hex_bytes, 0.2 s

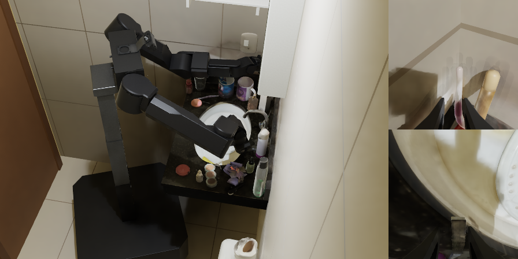R 221 1739 1402, 20 98 6, -29 1 96, 30. L 396 1588 1812, 85 39 36, 38 1 -92, 21. Base. Camera 1755, 0 75 66, 100 0 0

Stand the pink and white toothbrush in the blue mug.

800800800800800800B4080C7FD8567FA808801C9D800800800
